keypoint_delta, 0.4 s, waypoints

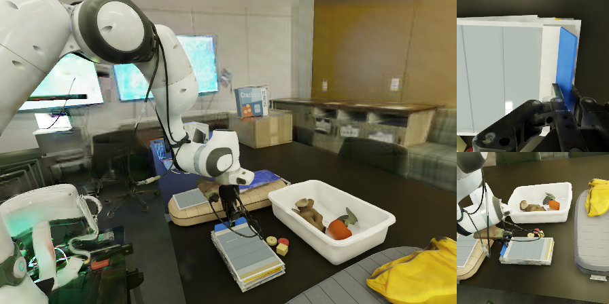R -22 489 709, 0 100 0, -39 0 92, 12. Camera 546, -2 29 96, 100 7 0

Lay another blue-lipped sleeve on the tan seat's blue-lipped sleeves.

R498484498496501511505500490
